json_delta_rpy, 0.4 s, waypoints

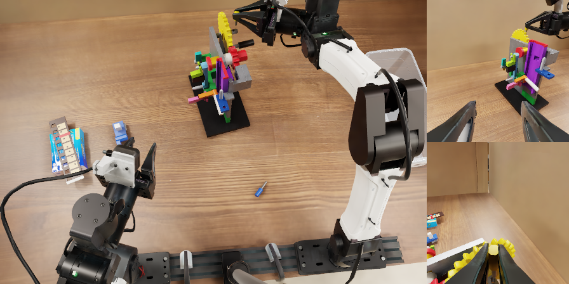R 515 -50 260, 35 93 -11, 94 -35 4, 10. L 217 172 246, 93 -33 -14, -33 -94 0, 44. Camera -41 47 891, 37 -2 -93, -8 -100 -1

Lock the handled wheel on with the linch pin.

{"right": {"position": {"x": 1.7, "y": 3.3, "z": -4.2}, "rotation": {"roll": 1.3, "pitch": 1.2, "yaw": 1.2}, "grip": 0.00}, "left": {"position": {"x": 0.0, "y": -0.1, "z": 0.1}, "rotation": {"roll": -0.1, "pitch": -0.1, "yaw": 0.0}, "grip": 0.47}}
